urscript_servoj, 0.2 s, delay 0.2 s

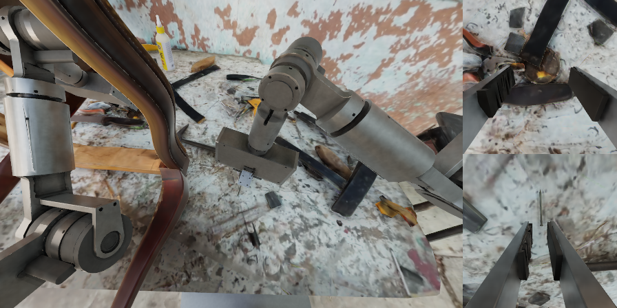R joints 165 -105 -141 -36 42 106 -100, 429 40 50, 1 1 -100, 39 92 2, 15. L joints 34 94 -102 -73 19 99 13, 693 423 74, 46 -9 -88, -23 -97 -2, 58. Camera 243 122 482, 53 -10 -84, -5 -100 8
servoj([2.8859, -1.8316, -2.4530, -0.6204, 0.7307, 1.8540, -1.7428]) # right
rq_move(215) # right
servoj([0.5938, 1.6438, -1.7890, -1.2695, 0.3285, 1.7335, 0.2283]) # left
rq_move(101) # left

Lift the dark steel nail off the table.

servoj([2.8884, -1.8561, -2.4512, -0.5638, 0.7218, 1.8330, -1.7935]) # right
rq_move(217) # right
rq_move(105) # left
